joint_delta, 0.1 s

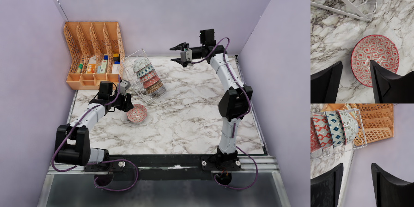R joints 12 121 121 -41 -69 -98, 493 -54 303, 8 97 -24, 53 16 83, 50. L joints -7 77 43 -12 31 10, 311 184 101, 50 -58 -64, -57 -78 25, 50. Camera -168 42 961, 49 -1 -87, -1 -100 0

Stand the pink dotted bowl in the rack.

R488535533414467505501 L500500500499500500501
